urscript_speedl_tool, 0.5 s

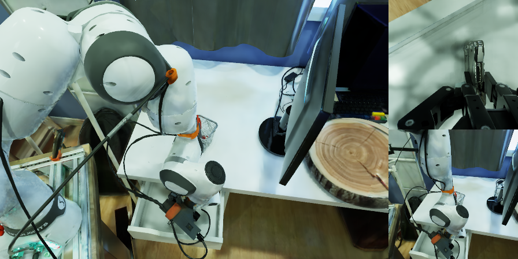R -64 874 296, -35 94 0, -76 -29 59, 21. Camera 764, 0 78 62, 100 0 0

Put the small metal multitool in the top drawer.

speedl(in_tool([0.001, -0.002, 0.002, 0.00, 0.00, 0.00]), a=5)
rq_move(139)
